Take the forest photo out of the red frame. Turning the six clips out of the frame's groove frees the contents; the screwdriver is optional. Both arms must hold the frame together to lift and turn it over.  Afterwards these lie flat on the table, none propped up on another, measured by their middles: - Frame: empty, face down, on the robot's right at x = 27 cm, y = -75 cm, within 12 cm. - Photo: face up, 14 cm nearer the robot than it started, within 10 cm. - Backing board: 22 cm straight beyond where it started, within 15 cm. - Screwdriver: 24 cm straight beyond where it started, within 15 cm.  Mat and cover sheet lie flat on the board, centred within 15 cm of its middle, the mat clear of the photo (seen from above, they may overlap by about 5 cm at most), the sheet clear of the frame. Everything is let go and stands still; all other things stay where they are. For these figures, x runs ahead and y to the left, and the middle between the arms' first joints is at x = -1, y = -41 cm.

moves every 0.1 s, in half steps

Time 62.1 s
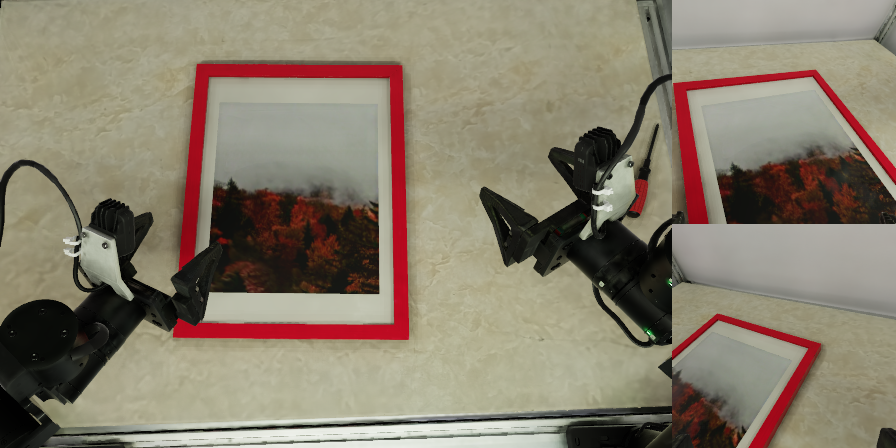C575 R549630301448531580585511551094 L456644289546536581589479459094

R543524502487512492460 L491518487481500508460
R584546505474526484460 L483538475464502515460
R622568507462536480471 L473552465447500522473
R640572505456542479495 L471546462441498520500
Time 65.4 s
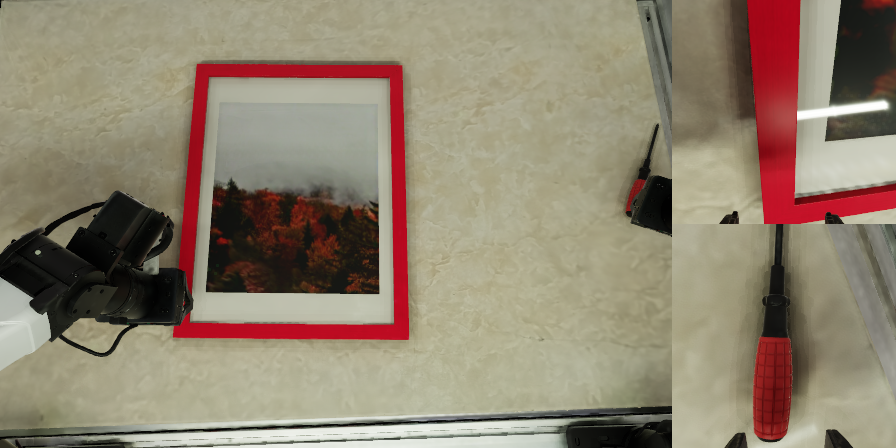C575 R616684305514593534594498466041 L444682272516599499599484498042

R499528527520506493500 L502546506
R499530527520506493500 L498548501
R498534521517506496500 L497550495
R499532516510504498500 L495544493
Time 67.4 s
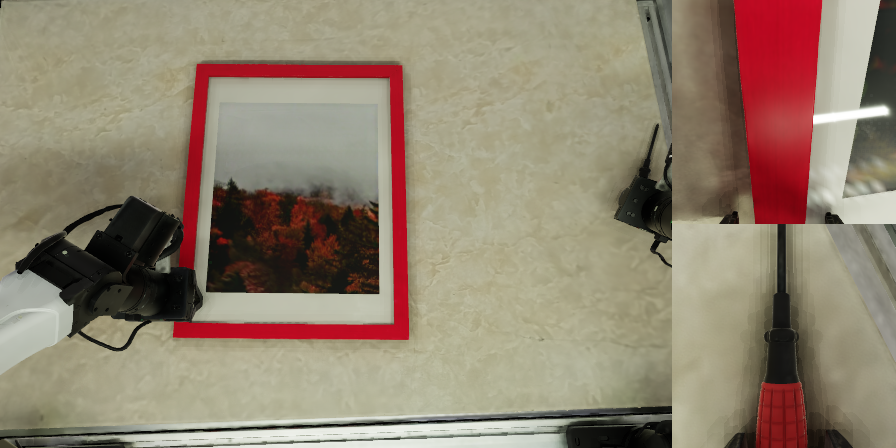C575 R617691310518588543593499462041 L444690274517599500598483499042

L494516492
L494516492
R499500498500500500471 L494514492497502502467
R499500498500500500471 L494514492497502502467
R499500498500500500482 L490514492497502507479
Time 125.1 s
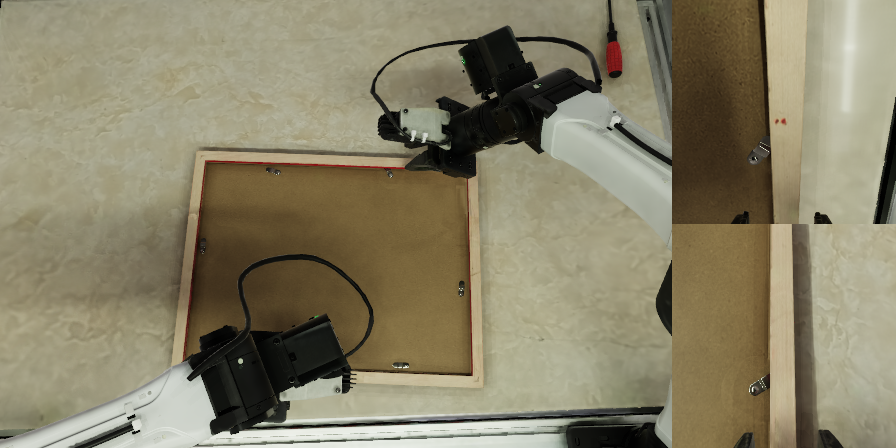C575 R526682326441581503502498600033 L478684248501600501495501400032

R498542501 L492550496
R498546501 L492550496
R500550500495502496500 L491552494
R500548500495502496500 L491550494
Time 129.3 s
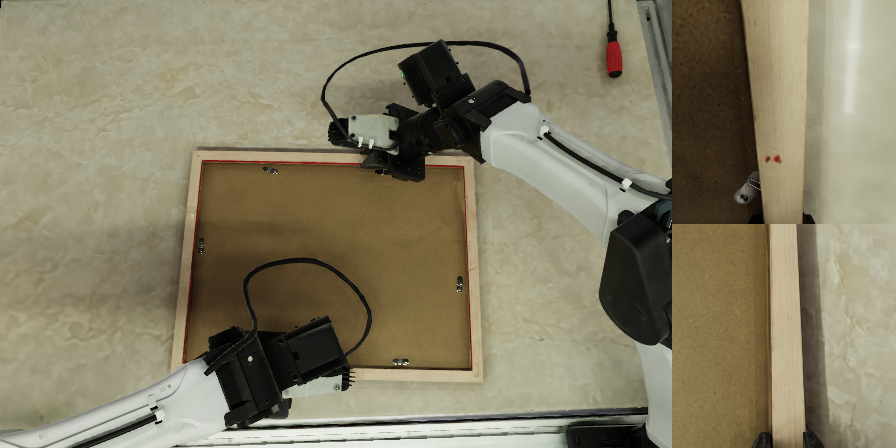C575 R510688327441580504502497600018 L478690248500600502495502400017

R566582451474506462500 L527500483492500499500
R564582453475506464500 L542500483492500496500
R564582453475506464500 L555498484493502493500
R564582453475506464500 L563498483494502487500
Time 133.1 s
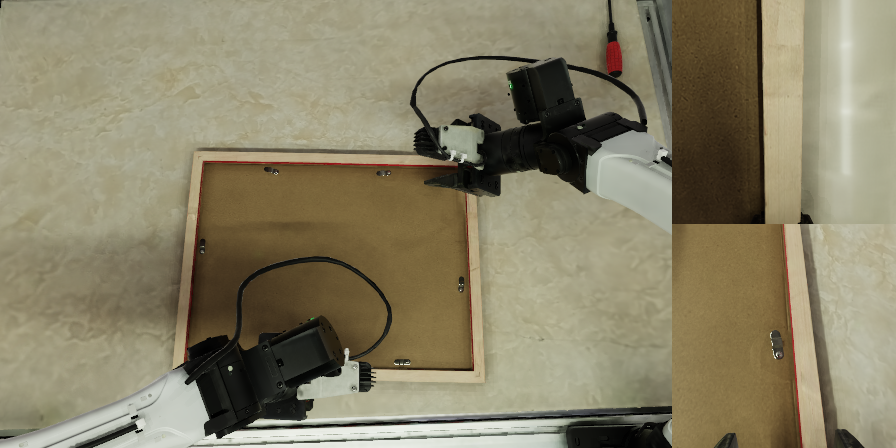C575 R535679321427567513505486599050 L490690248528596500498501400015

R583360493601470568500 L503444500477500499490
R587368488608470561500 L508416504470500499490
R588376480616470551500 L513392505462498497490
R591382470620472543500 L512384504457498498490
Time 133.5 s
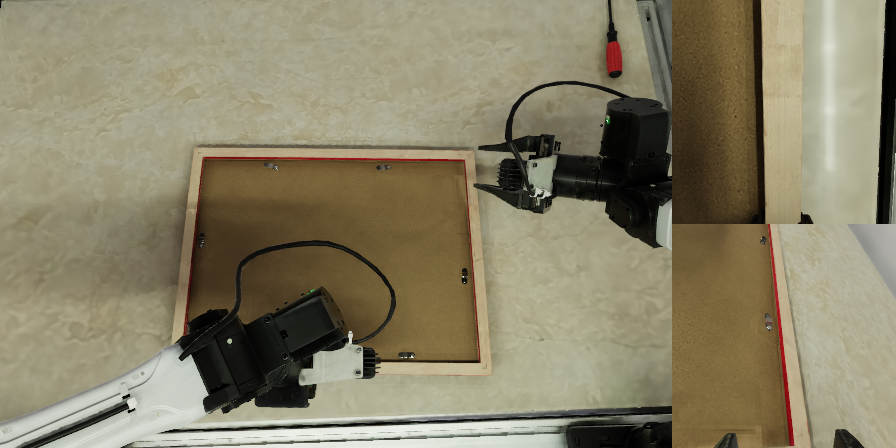C575 R552672317413540529508453588050 L491682250528596491499490400015

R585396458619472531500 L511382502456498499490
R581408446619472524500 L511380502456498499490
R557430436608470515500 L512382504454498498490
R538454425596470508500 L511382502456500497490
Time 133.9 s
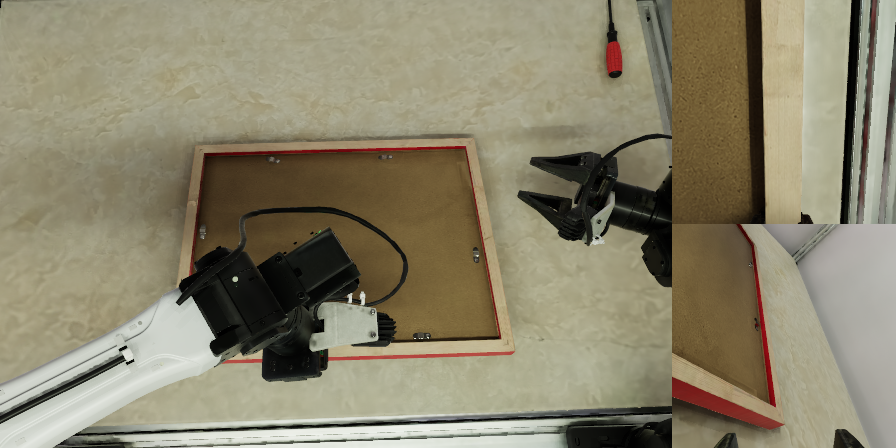C575 R565667310408516537511422562050 L495668255528593476503474403015

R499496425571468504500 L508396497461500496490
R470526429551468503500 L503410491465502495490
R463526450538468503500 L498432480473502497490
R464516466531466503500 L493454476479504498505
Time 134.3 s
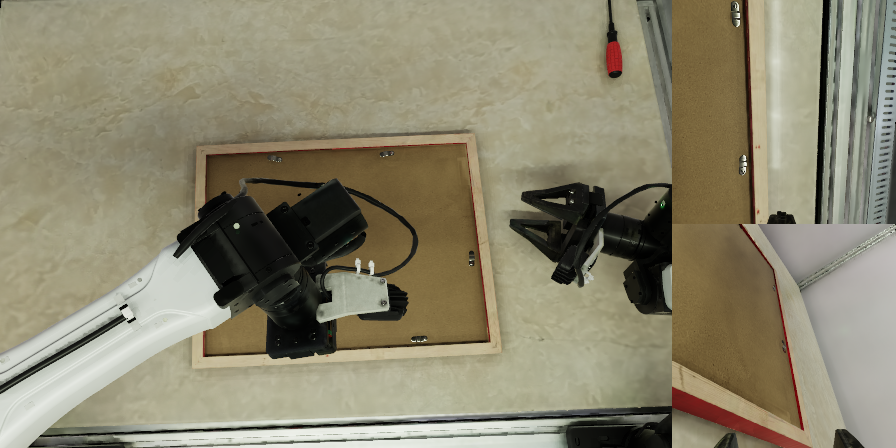C575 R562676301405510528506414550050 L497659258529589465504463407000

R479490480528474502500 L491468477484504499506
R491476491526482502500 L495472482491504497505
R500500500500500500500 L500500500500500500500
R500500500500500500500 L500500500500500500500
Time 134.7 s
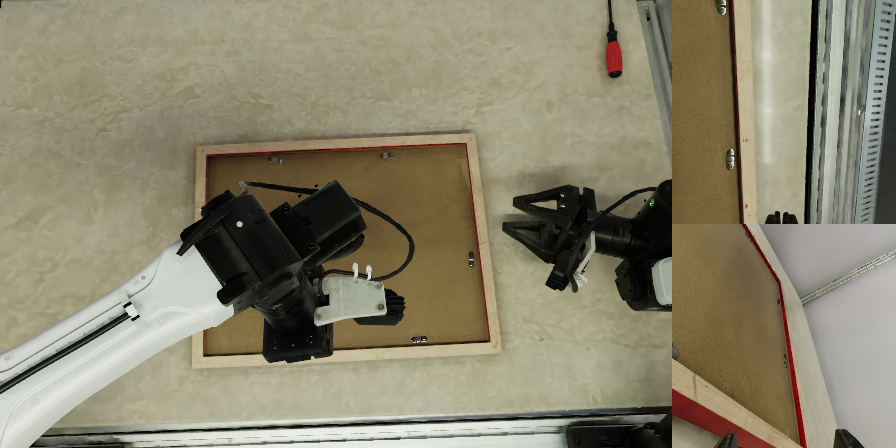C575 R561677300403509524503411546050 L496659256527588462504460409002

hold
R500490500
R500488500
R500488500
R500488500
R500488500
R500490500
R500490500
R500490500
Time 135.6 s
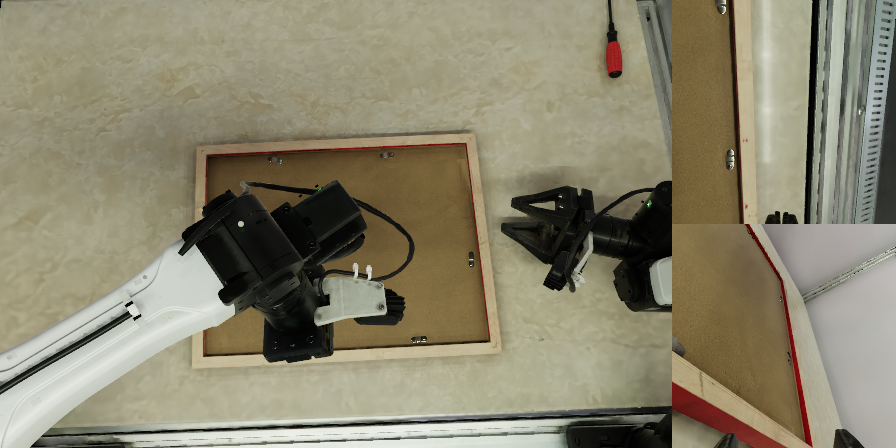C575 R561678301403509524503411546050 L496659256527588462504460409002

R501484509504496502500 L475510496512500504534
R503480518507492503500 L447524491525502507534
R504480524508490504500 L425536487537502511521
R503480525506488505500 L423526495547502508500
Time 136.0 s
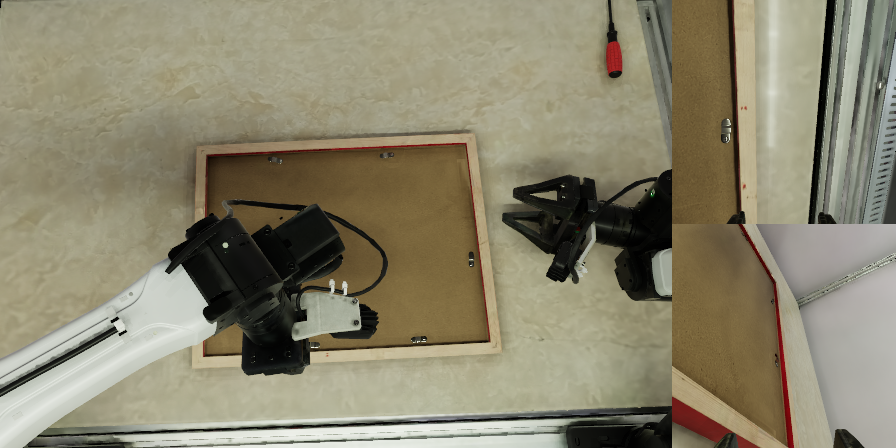C575 R561675304403507522503409542050 L486666253520592467506465407035

R504484519506488505500 L436526503554502504500
R505486521503488505500 L442538508555502505500
R506498513498492504500 L448554512555500508500
R506506505495494503500 L453560516555500508500
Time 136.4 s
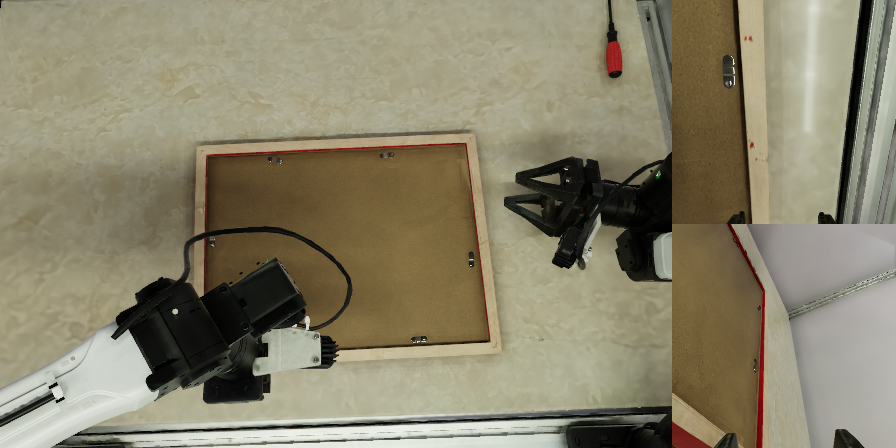C575 R560670307402504517502407536050 L474674250514598486504486401035

R508516497491498501500 L466560521553498507500
R508518497491498501500 L477554526551498506500
R509518499491500501500 L491540528546496502500
R507516500 L502532528533494499500
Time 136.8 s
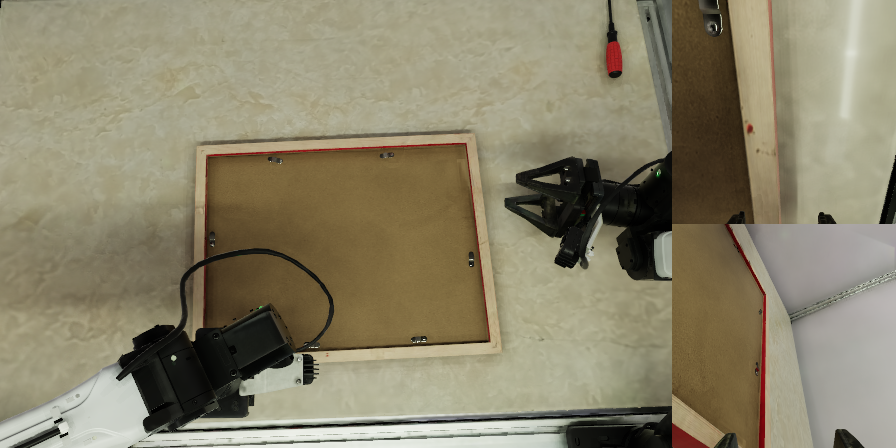C575 R560671307401504516502407538050 L467684250506600504501504400035

R507516500 L508524526524494496500
R504512499 L512510521517494493500
R500504500 L510512515513496494500
L505516511509496496500
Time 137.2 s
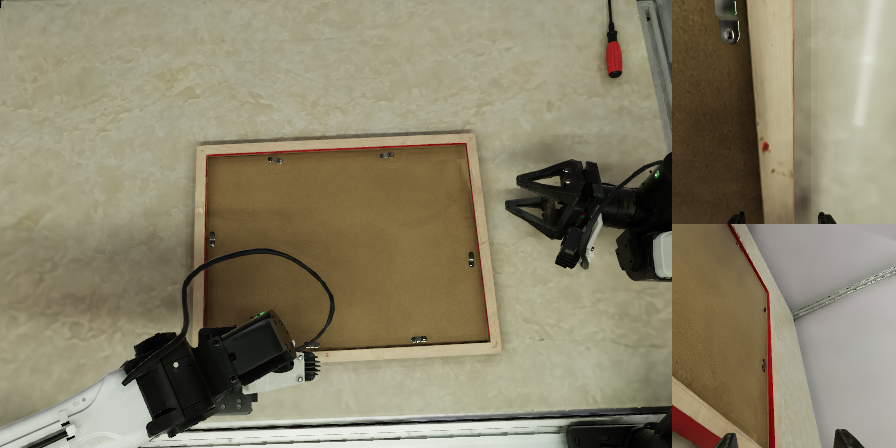C575 R561672307401504516503408540050 L468687252509599509502509400035

L503520508508496497500
L503516508506496498500
L503518508506496501500
L502520506506496501500
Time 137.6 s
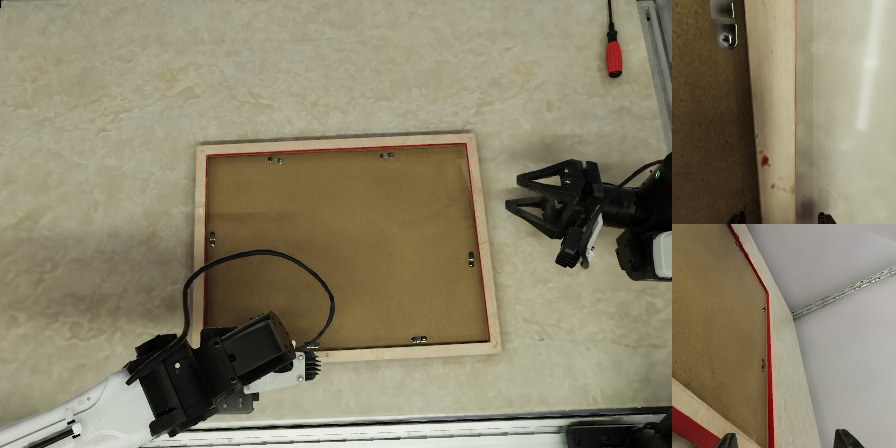C575 R561672307401504516503408540050 L469689252510599510502510401035

L501522504506496501500
L499520506506496501500
L501514504506496501500
L501510504506496501500
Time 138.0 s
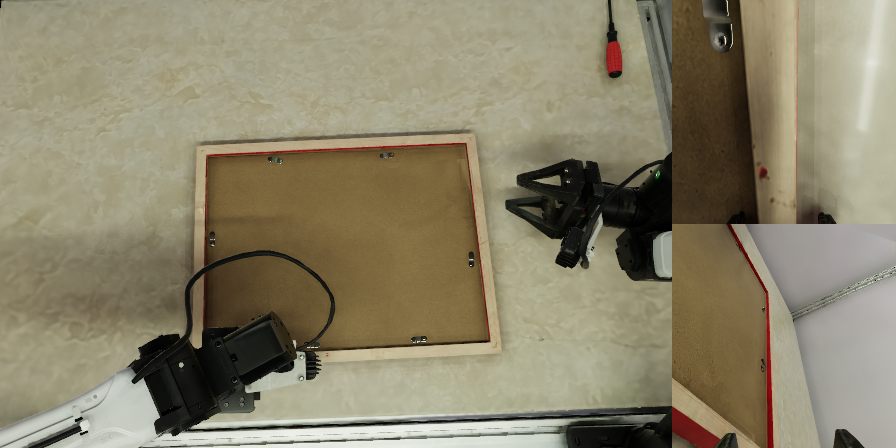C575 R561672307401504516503408540050 L469690252510599510503510401035

L501510504506496501500
L500510503
L498510504
L497510502
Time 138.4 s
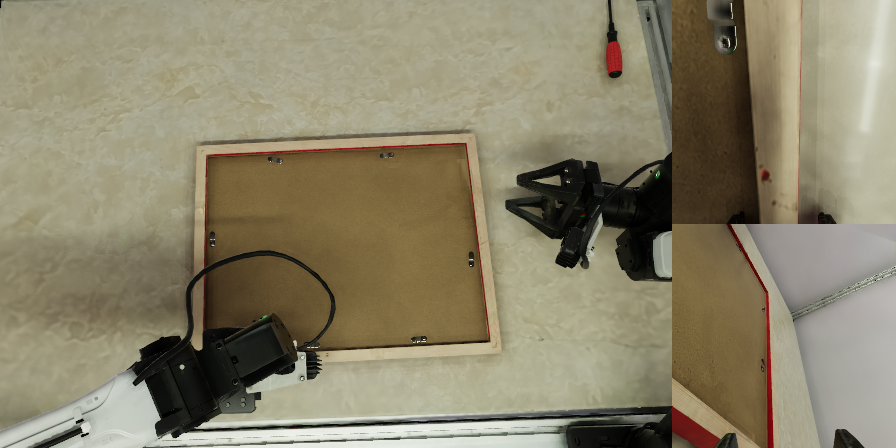C575 R561672307401504516503408540050 L469691252510599512503512401035

L497510502
L497510502
L497508502
L497506502501498502470
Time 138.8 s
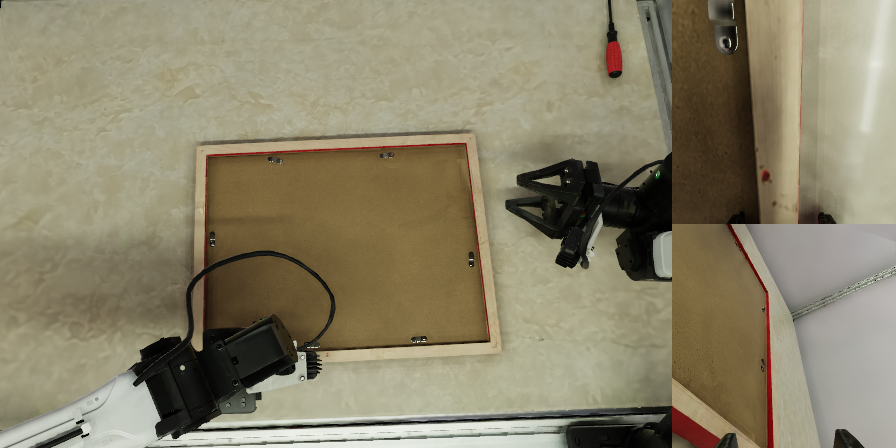C575 R561672307401504516503408540050 L469691253510599513504513401029

L497504502501498502470
L496504498498498501483
L496506498497498502490
L494506499498498501490
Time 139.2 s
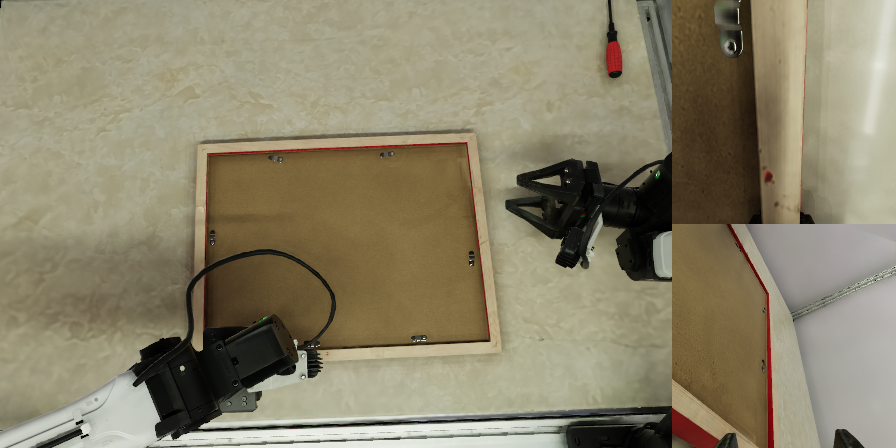C575 R561672307401504516503408540050 L469690253510599514504513401016

L496506498498500501490
L495506496
L495506496
L495506496
L495506496
L498496497497500502490
L502486499494498502490
L502474499490498502490
L503460500487500502490
L504444502483500500490
L502428503479502498490
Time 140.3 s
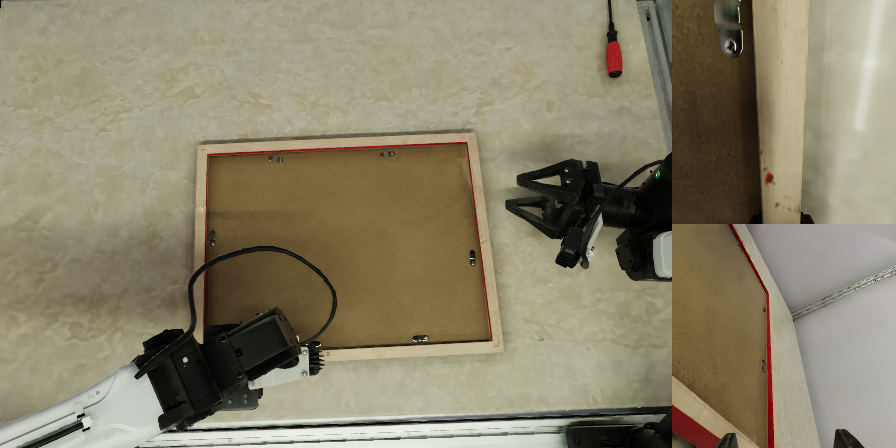C575 R561672307401504516503408540050 L470688253509599508505508400016

L502420506479502498490
L501416509478502496490
L502416510478502496490
L501416512478502496490
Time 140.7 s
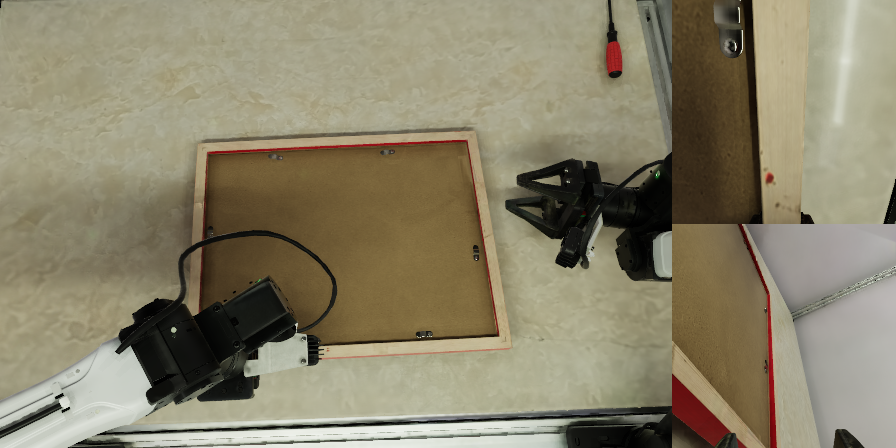C575 R561672307401504516503408540050 L470680254509600497505497400016

L500418514478502496490
L500418514478502496490
L499418516478502496490
L498418514478502496490
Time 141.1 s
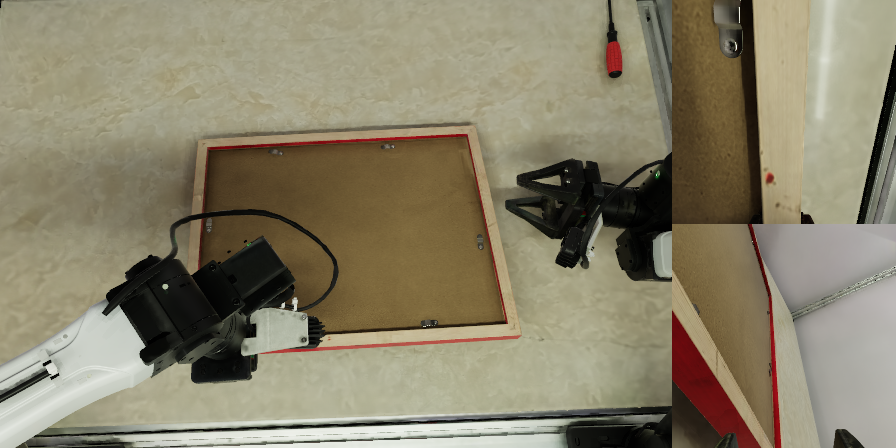C575 R561672307401504516503408540050 L470671257509599487505486401016

L496418515478502496490
L495416513478502496490
L494422512479502495490
L494428509481502494490
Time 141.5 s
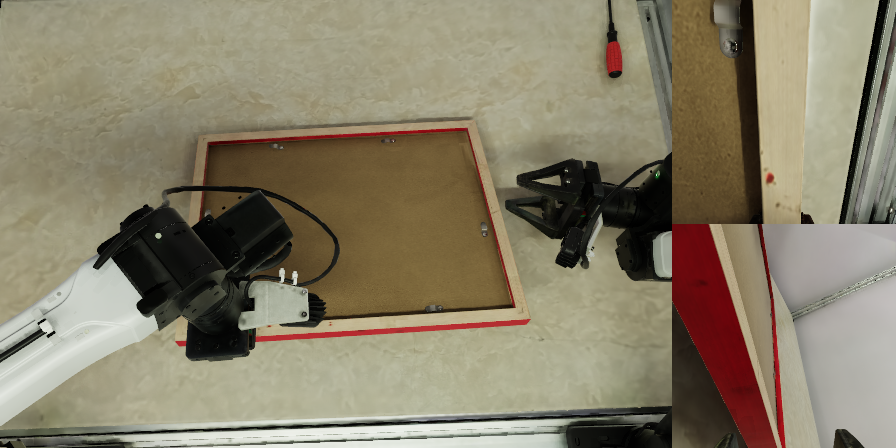C575 R561672307401504516503408540050 L471664261509597478506477403016

L492436503484502494490
L493442500487502495490
L493452497489502495490
L494460495492502496490
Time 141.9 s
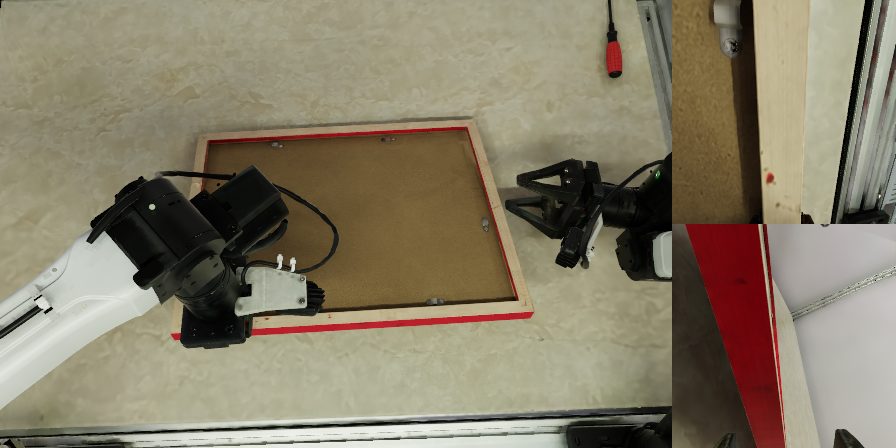C575 R561672307401504516503408540050 L470660262509596473506473404016

L494464492495502496490
L496466491495502496490
L496466491495502496490
L496466491495502496490
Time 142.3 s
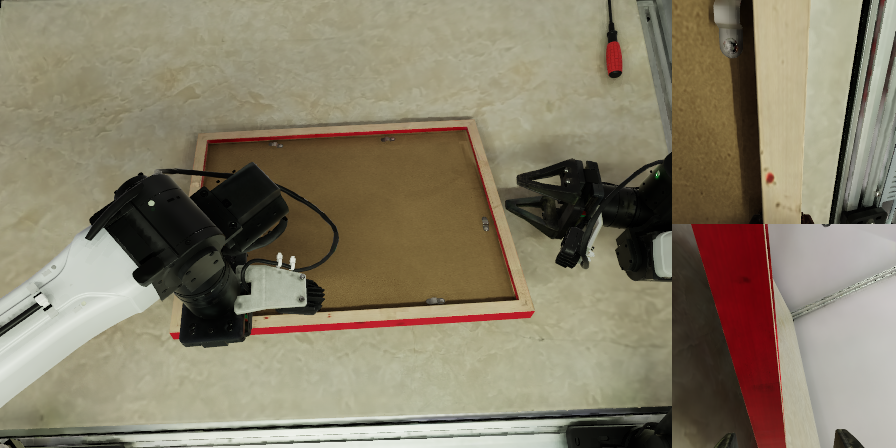C575 R561672307401504516503408540050 L470659262509596472506472404016

L496470491497502495490
L497478492498502494490
L499484496501502494490
L500488497501502494490
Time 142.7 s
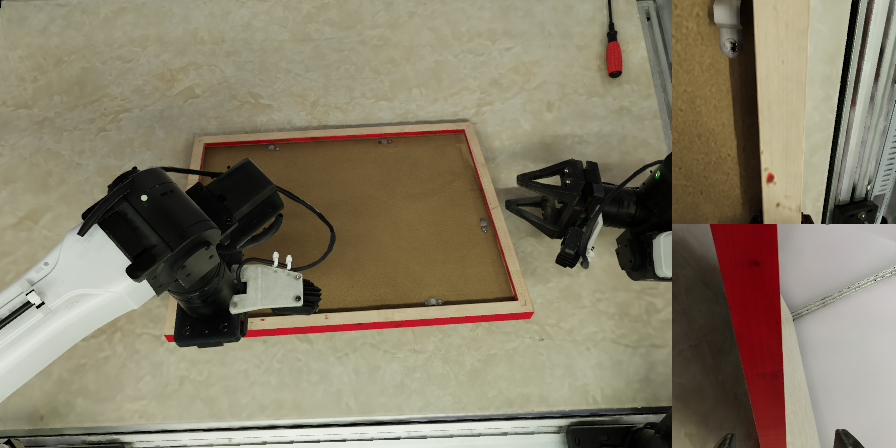C575 R561672307401504516503408540050 L470658262509595470506470405016

L502488496
L502488496
L502490499
L503492500
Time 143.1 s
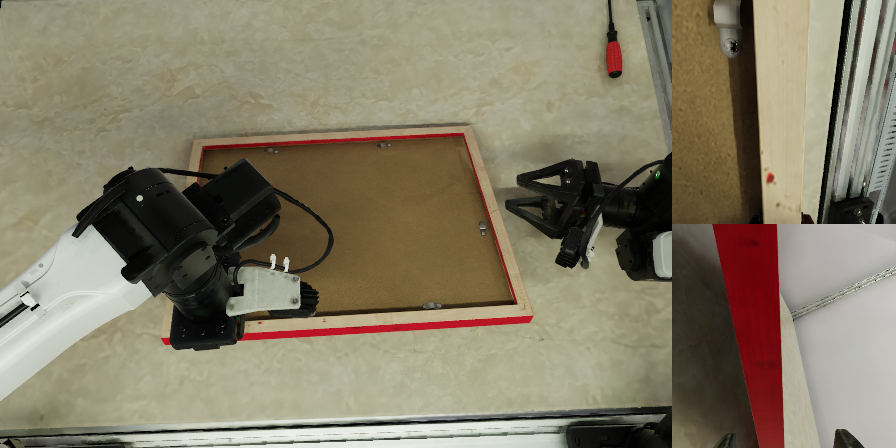C575 R561672307401504516503408540050 L469657261509595469506468405016

L505496504504502495490
L509498506504502495490
L510500508504500495490
L510500508505500497490
L510500508505500497490
L509500509505500497490
L506500508
L506500508
L507500507
L506500505
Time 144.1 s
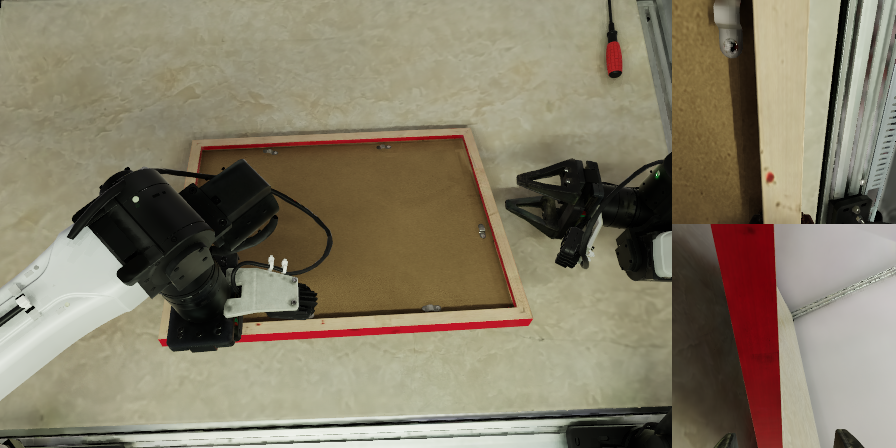C575 R561672307401504516503408540050 L469656260509595469505468405016

L505500507
L505500507
L503500505
hold
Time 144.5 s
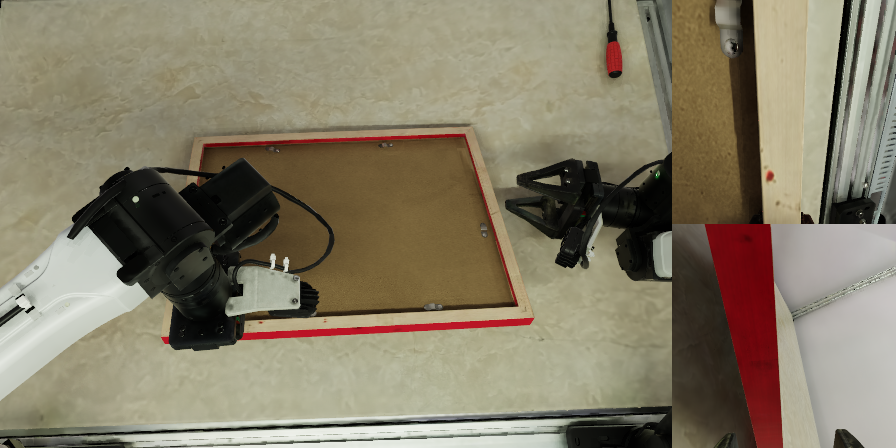C575 R561672307401504516503408540050 L469656261510595470505469405016

hold
hold
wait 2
R473506499503490500500
R446510499504478502500
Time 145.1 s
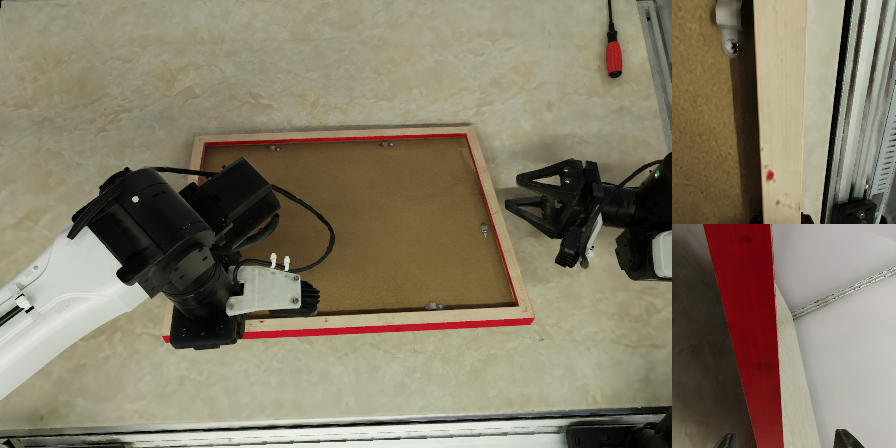C575 R560673307401504515502408540050 L470656261511595470505470405016

R420510497506468501500
R409502493507464503500
R433494491507470503500
R457496491504478502500
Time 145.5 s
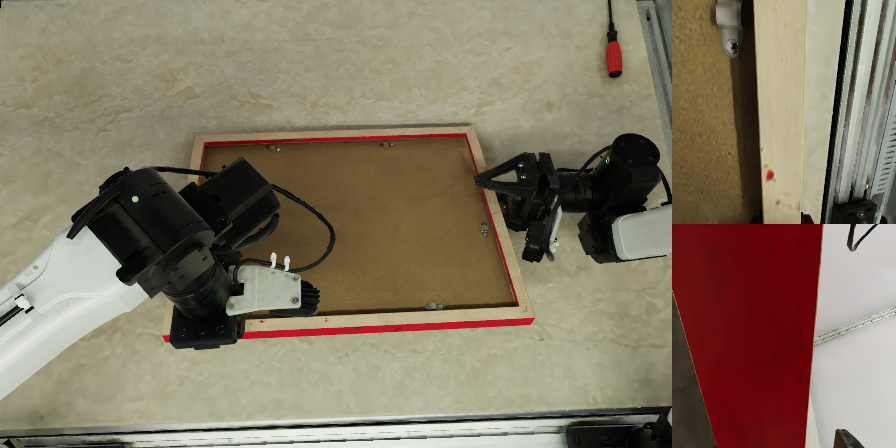C575 R547674307400503499497407537050 L470656261511595470505470405016

R481498491501488502500
R495498493500492500500
R498498494501494502460
R501496494501494502460
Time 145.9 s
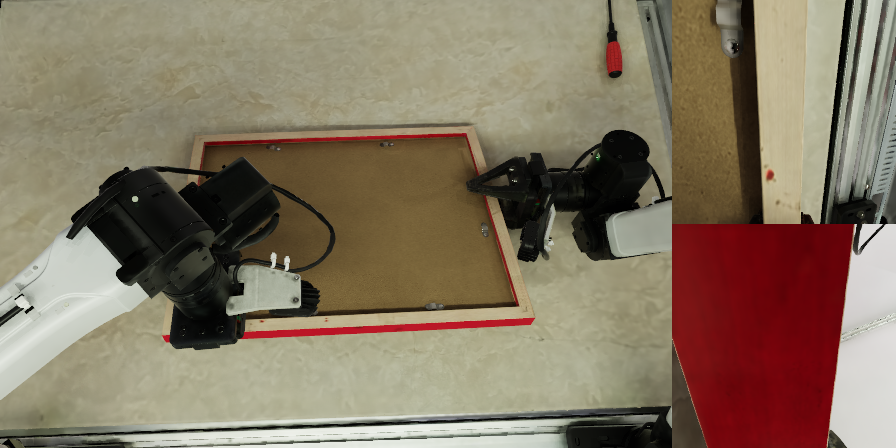C575 R546675307400504498496408538028 L470656261511595471505470405016

R499492496504494502474
R499492496501494502491 L496502498
R499492496501494502491 L496502498
R499492496501496502491 L497502500
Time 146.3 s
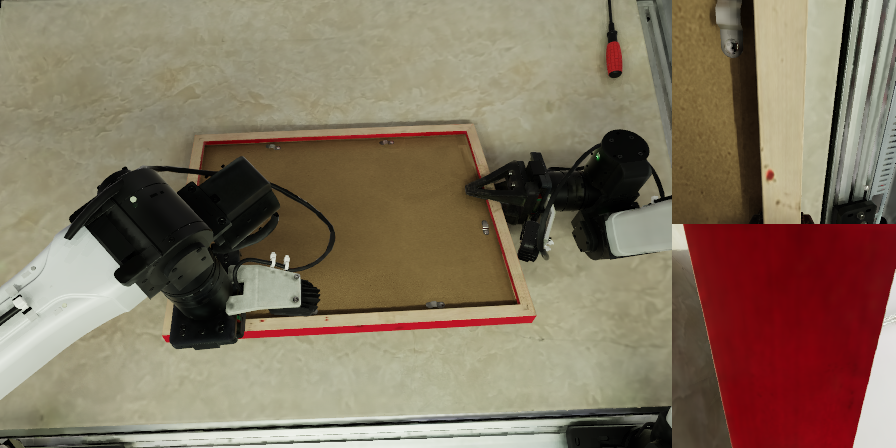C575 R546675307400503497496407537019 L470656261511595471505470405016

R501492494 L496502498
R501494494 L496502498
R501494494 L496502498498502501524
R501494494 L496502498498502501524
